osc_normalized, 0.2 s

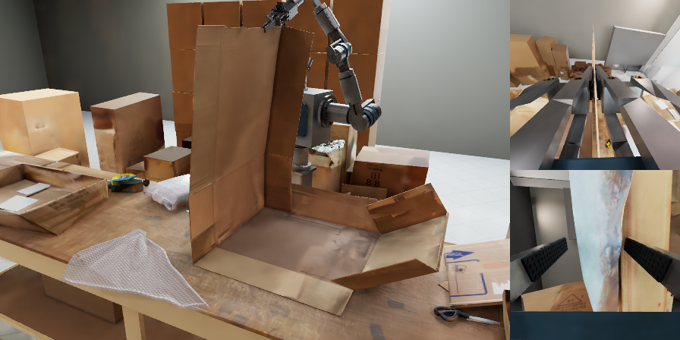R 402 -362 46, 98 -5 -17, -17 1 -98, 92. L 476 145 867, 91 15 -40, 22 -97 13, 4. Camera 1701 1195 862, -70 -63 -34, -67 74 0

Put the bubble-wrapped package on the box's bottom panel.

[0.017, -0.001, 0.004, 0.000, 0.000, 0.000, -1.00, 0.000, 0.000, 0.000, 0.000, 0.000, 0.000, 1.00]
